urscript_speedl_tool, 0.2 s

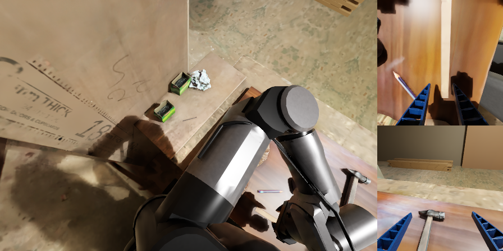R 667 558 -105, 40 30 87, 91 0 -42, 101. L 305 634 -136, 10 99 -12, -51 -5 -86, 38. Camera 726, 0 96 29, 100 0 0

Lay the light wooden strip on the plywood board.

speedl(in_tool([0.000, 0.000, 0.000, 0.00, 0.00, 0.00]), a=5) # right
rq_move(0) # right
speedl(in_tool([-0.008, 0.018, 0.009, 0.00, -0.04, 0.07]), a=5) # left
rq_move(158) # left
